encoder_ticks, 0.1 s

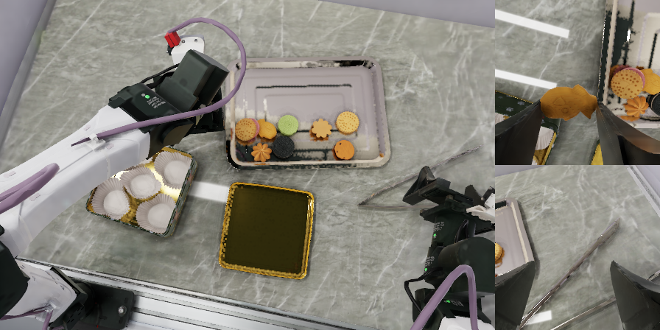R joints 2 76 11 55 14 8, 340 -322 118, 97 -18 -18, -20 -98 -9, 83. L joints -27 103 75 -36 -20 -37, 380 151 107, 53 10 -84, 25 -97 4, 58. Camera 146 4 767, 23 5 -97, 20 -98 -1
2071,2913,2170,2671,2208,2134,83,1736,3215,2901,1644,1821,1623,58

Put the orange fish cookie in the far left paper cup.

2071,2913,2170,2671,2208,2134,83,1771,3138,2856,1588,1792,1579,44
